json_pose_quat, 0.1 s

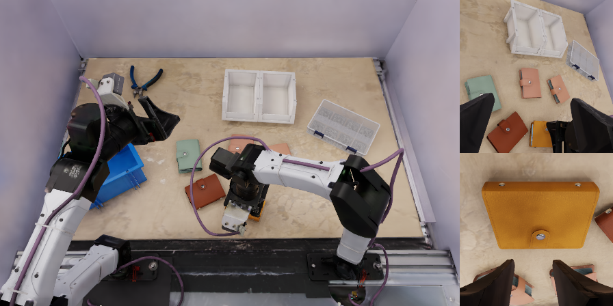R 198 -50 62, -1 -2 -100, 33 94 -2, 40. L 282 174 308, 84 -46 -29, -26 -80 54, 84. Camera -162 10 959, 48 0 -88, 0 -100 0
{"right": {"position": [0.198, -0.050, 0.062], "rotation": [0.001, -0.169, -0.986, 0.011], "gripper": 0.040}, "left": {"position": [0.282, 0.174, 0.308], "rotation": [0.310, 0.803, 0.037, 0.507], "gripper": 0.084}}

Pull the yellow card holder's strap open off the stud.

{"right": {"position": [0.200, -0.045, 0.051], "rotation": [0.001, -0.170, -0.985, 0.006]}}
